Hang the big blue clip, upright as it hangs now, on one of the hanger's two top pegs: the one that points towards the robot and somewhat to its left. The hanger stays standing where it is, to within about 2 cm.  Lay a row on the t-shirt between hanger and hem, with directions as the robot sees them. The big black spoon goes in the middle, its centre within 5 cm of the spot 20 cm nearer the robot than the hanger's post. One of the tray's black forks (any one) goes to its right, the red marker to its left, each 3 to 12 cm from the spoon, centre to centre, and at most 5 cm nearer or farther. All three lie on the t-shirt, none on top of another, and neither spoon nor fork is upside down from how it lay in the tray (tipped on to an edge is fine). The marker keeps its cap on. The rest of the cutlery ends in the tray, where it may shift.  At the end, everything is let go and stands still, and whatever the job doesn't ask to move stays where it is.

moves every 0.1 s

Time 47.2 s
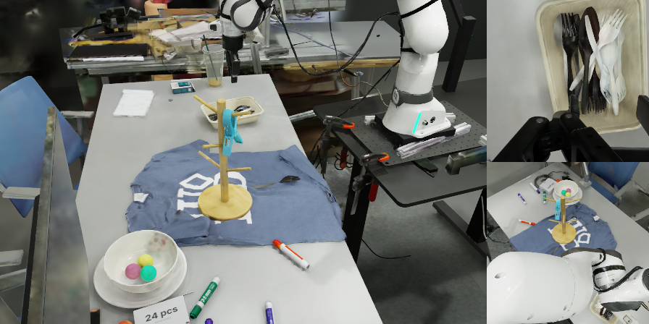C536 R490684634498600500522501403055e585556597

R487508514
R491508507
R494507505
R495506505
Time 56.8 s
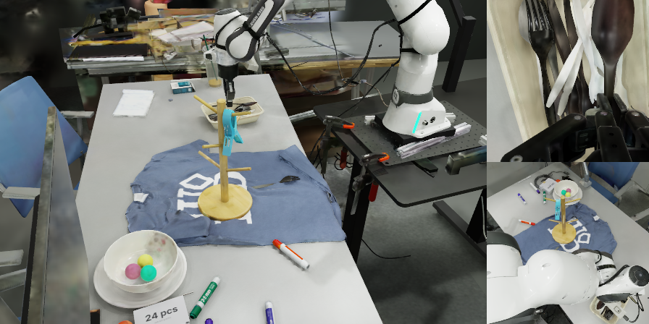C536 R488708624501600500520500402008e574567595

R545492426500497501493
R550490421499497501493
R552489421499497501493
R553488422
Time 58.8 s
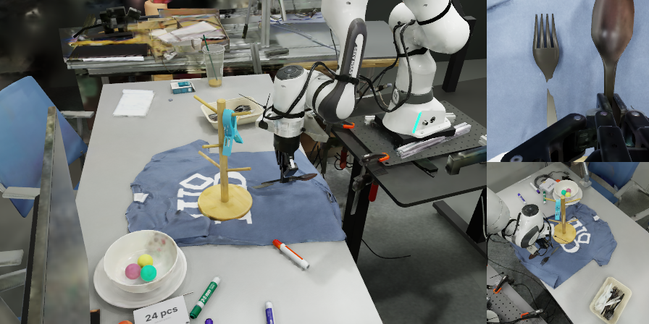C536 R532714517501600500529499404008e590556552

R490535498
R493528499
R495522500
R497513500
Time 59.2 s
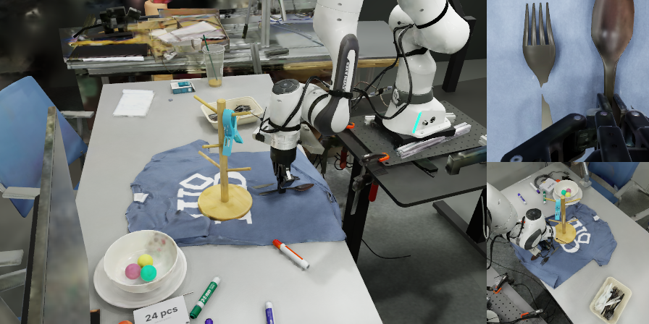C536 R531723516501600500529500404008e585563548

R498506500
R499502501
hold
hold
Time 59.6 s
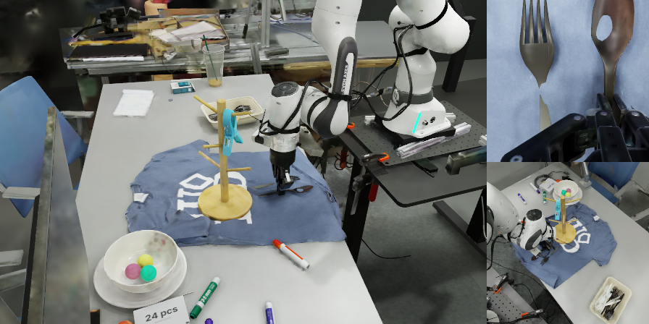C536 R530724516501600500529500404008e584564548

hold
hold
R501500502
R502500502
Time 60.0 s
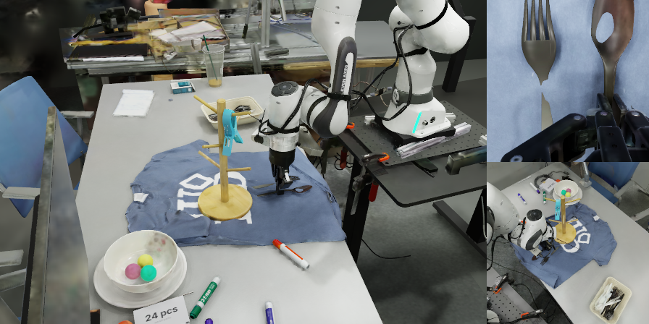C536 R530724516500600500529500404008e583564548

R503500501
R503499500
R503499499
R502499498
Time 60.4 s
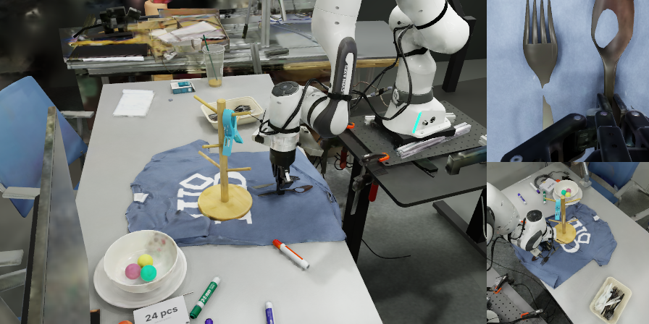C536 R530724517500600500529499404008e583564548

R501498499
hold
hold
hold
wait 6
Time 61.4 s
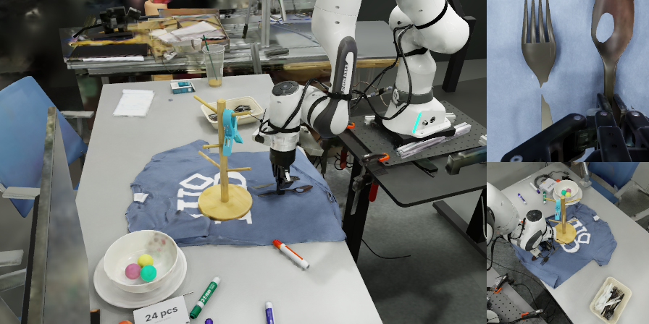C536 R530724516500600499529499404008e583564549

hold
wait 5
R500500500501499500515
R500500500501499500515
R500500500501499500514
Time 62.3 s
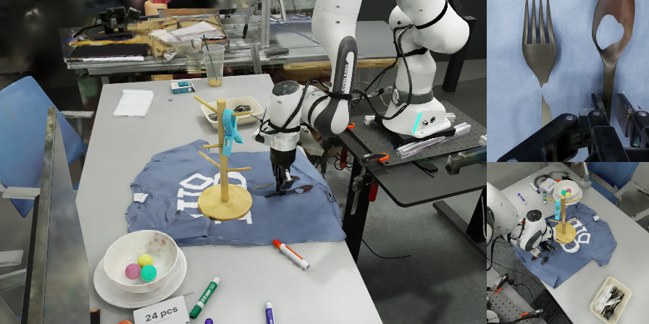C536 R530723516500600499529499404020e583564549

R500500500500499500505
hold
hold
hold
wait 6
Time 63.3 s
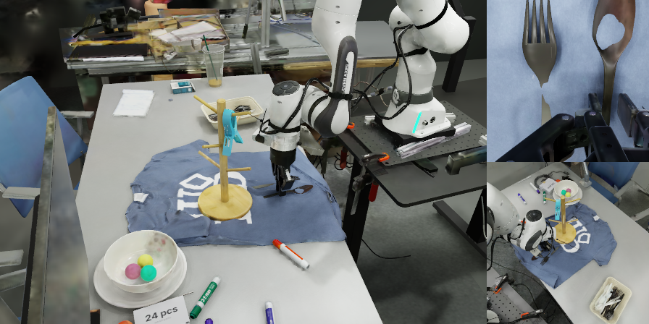C536 R530723516500600499530499405023e584563549

R501490500
R502479500
R505464496501503500500
R508452493501505500500
R513455476501513500511
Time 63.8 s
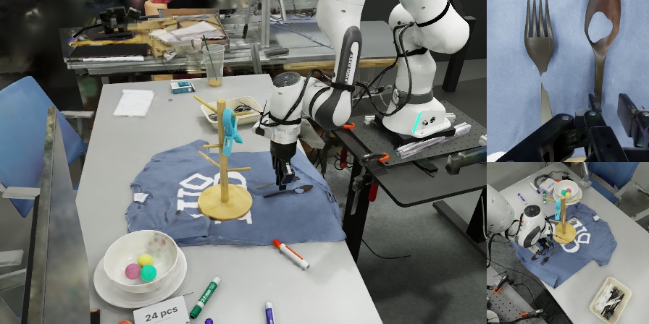C536 R530715514500600499528500404024e589559550

R518463462500520500511
R521476445500528499520
R522487434500534499511
R515495430500537499516
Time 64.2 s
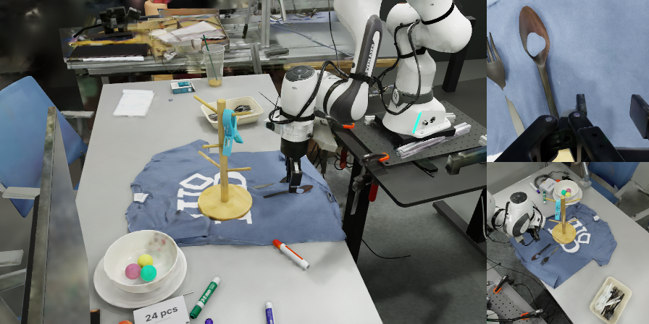C536 R537705498499600499503499400045e597554546

R506499430501538499507
R496504433501539499506
R487509435501540499500
R481514437501540499500
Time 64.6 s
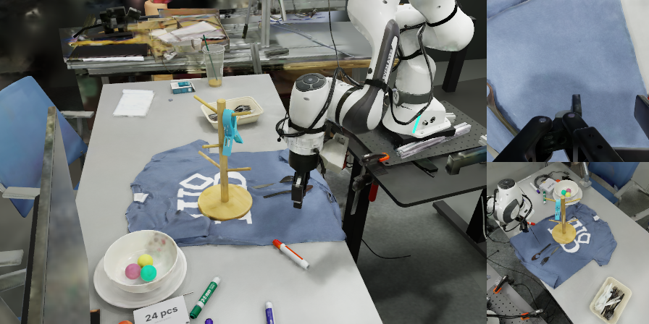C536 R539702479499600499467499406052e602557537

R478517438501539499500
R479518443501535499500
R480517448501532499500
R483516458500526499500
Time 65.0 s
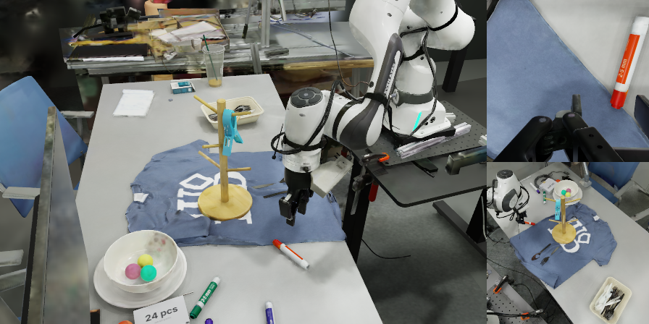C536 R535704463500600499438499421052e601564529

R485515466500521499500
R489513477500514499500
R492512486501509499500
R494510491501506499500
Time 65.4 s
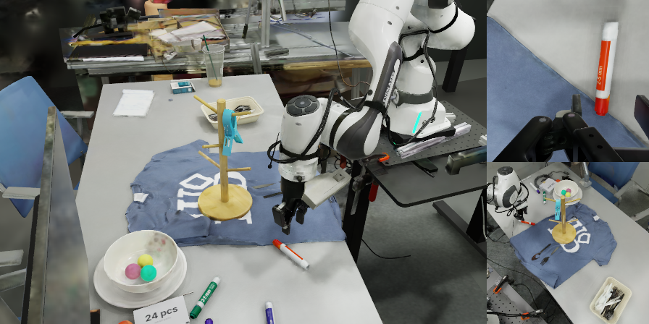C536 R533705458499600499429499429052e601568525

R496509493501504499500
R497509494500504499500
R497509495500503500500
R498508495
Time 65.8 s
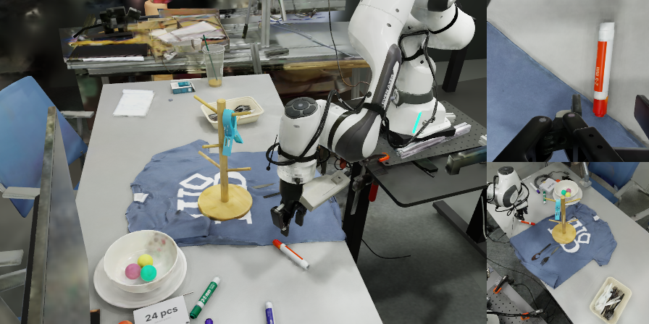C536 R533706457500600500428500431052e600570524

R498506497
R499504497
hold
hold
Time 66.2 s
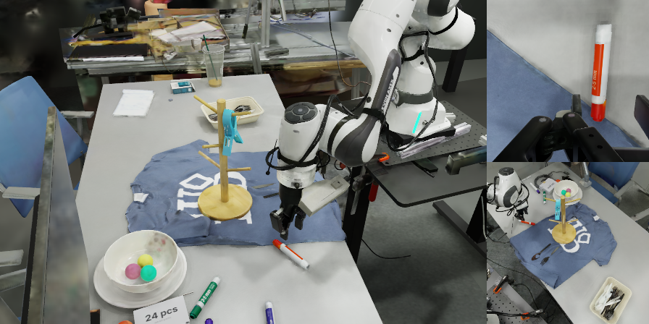C536 R532708456500600500427500431052e600572523

R500498501
R500498501
R501498501
R501498501
R501498501
R501498501
R501498501
R501498501
R501498501
R501498501
R501499501
R501499502
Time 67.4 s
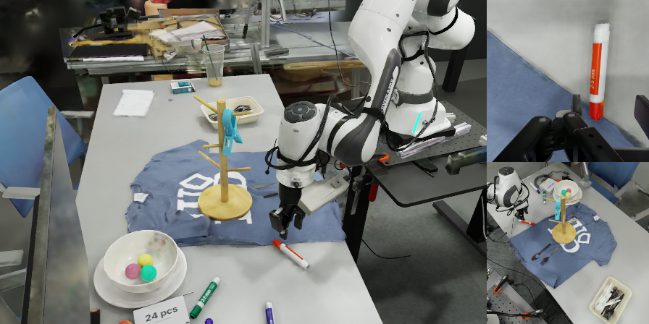C536 R532707456499600500427499432052e600571523

R502500502
R502500502
R502500502
hold
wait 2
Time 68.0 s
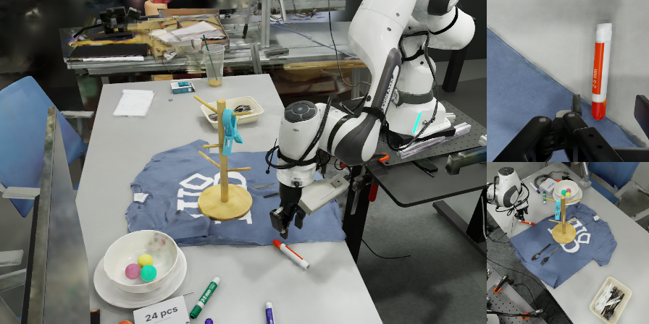C536 R532707456500600500427500432052e601571523

hold
hold
hold
R500513498500500500486
R500525496500501500486
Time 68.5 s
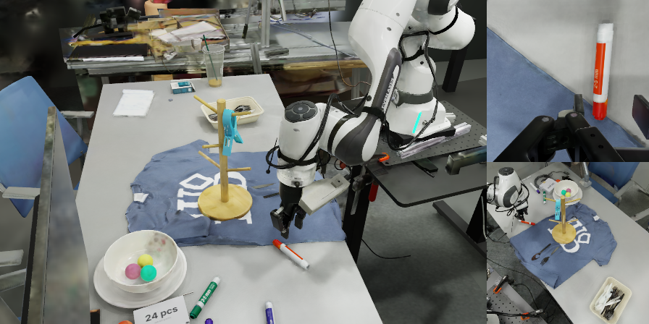C536 R533708457500600500427500432044e600572523

R500538494500501500489
R498548491
R494547490
R491542488
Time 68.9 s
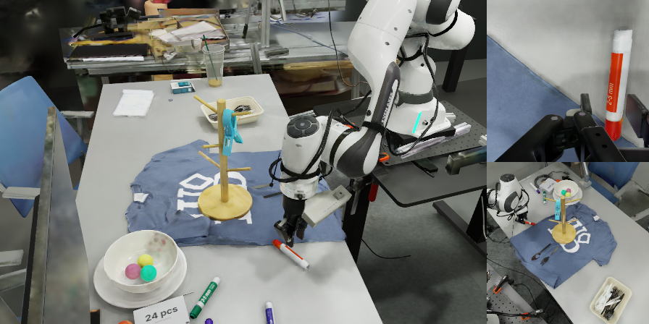C536 R535717457501600502427502431037e599576520

R490534488
R489529488498502501500
R490521489498502501500
R491516490498502501500
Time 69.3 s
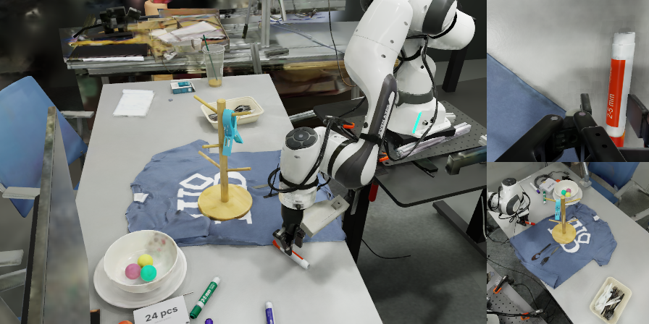C536 R535723457501600502427502431037e598581518

R492513492
R492511491
R492509491
R492509491
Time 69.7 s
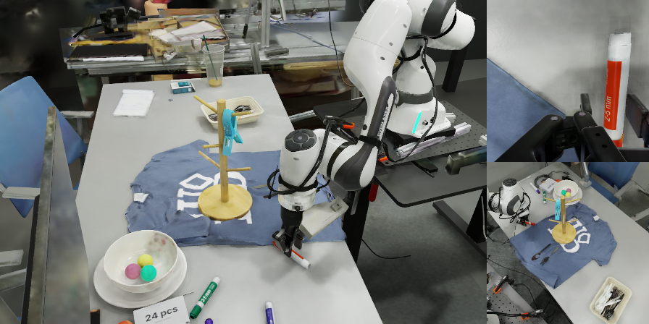C536 R534724456501600501427501432037e597582518

R494509493498501501463
R495507495499501501463
R498504497500501500466
R499501498500501500476
